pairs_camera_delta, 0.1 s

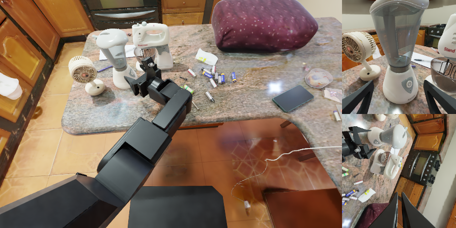R -7 -248 291, -46 -16 87, -43 -82 -38, 5. L -137 -154 570, -77 -52 36, 63 -66 41, 76. Base. Camera 520, -1 -49 -87

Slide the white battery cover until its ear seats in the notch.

R: position x=+0 y=+0 z=+0 rotation rx=+0.0 ry=+0.0 rz=+0.0 grip=+1 | L: grip=+1 | base forward=+0 left=+0 turn_left=+0.0
